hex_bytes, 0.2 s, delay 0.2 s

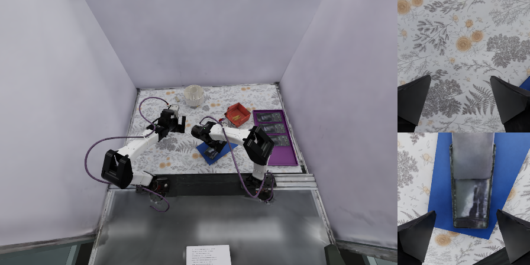R 36 881 405, 29 88 38, 77 2 -64, 93. L -193 826 510, 15 69 71, 98 0 -21, 93. Camera 952, -5 87 48, 100 6 0

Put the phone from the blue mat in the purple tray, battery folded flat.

7FD8037FC80080080000E800800800800800800008
